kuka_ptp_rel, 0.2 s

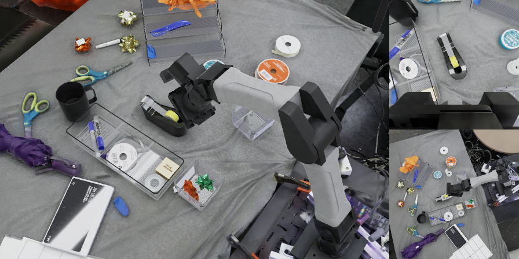R joints -6 117 93 -42 3 13, 446 -47 132, 40 -9 -91, -32 -95 -5, 32. Camera 55 479 1151, 32 -43 -85, -80 -59 0

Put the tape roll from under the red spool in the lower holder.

PTP_REL {A1 2.80, A2 0.80, A3 1.29, A4 -0.82, A5 0.14, A6 0.10}
GRIP(31.9)
